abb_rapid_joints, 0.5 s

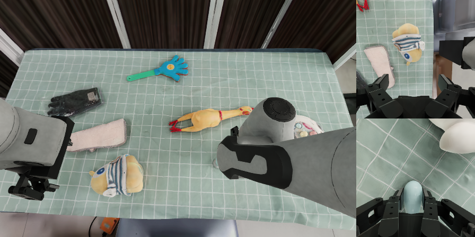R joints 5 19 -1 -143 1 162 15, 462 -219 27, -1 0 -100, -84 -55 1, 30. L joints -1 -40 0 -153 0 112 46, 329 245 318, -2 0 -100, -100 4 2, 85. Camera 250 -10 761, 41 2 -91, 5 -100 0
T_ROB_R: MoveAbsJ [4.7,18.7,-0.9,-143.3,0.9,161.7,14.9], vmax, fine, tool0;
T_ROB_R: g_MoveTo 29.6;
T_ROB_L: MoveAbsJ [-0.9,-40.0,-0.1,-152.5,0.1,111.5,46.1], vmax, fine, tool0;
T_ROB_L: g_MoveTo 84.9;

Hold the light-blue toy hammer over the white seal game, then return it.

T_ROB_R: MoveAbsJ [4.6,18.5,-0.7,-143.4,0.7,161.6,15.2], vmax, fine, tool0;
T_ROB_R: g_MoveTo 66.4;
